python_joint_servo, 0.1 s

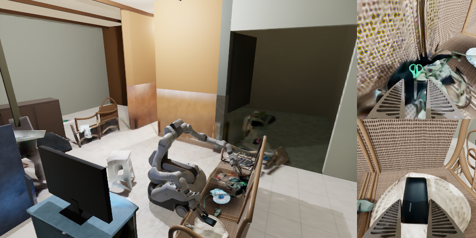R joints -65 -28 28 -118 28 -67 7, 518 -497 108, 71 -10 -70, -13 -99 2, 65. L joints 27 50 24 -73 -25 25 -45, 656 298 89, 56 -49 -67, -66 -75 0, 53. Camera 887 -1717 1359, -43 85 -30, 89 45 0
right.servo_j([-1.139, -0.483, 0.495, -2.055, 0.496, -1.162, 0.114])
right.gripper.move(0.065)
left.servo_j([0.471, 0.867, 0.413, -1.266, -0.437, 0.443, -0.790])
left.gripper.move(0.053)

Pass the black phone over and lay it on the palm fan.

right.servo_j([-1.117, -0.487, 0.482, -1.957, 0.508, -1.108, 0.092])
right.gripper.move(0.024)
left.servo_j([0.469, 0.867, 0.414, -1.266, -0.435, 0.443, -0.790])
